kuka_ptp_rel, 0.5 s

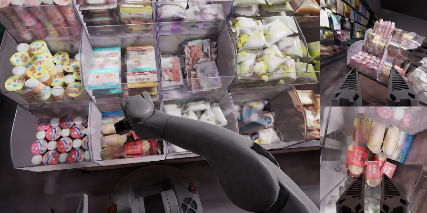R joints 34 -1 -131 -64 52 -36 52, 448 -24 114, 9 -3 -100, 98 17 8, 64. L joints 140 -18 -10 -167 -17 30 -11, 215 271 231, 93 2 -36, 14 -94 30, 119. Base. Camera 196 -15 948, 38 -12 -92, -23 -97 3

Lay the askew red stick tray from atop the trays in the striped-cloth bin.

R: PTP_REL {A1 -4.39, A2 2.04, A3 -0.71, A4 4.56, A5 -1.04, A6 0.75, A7 -1.06}
R: GRIP(63.2)
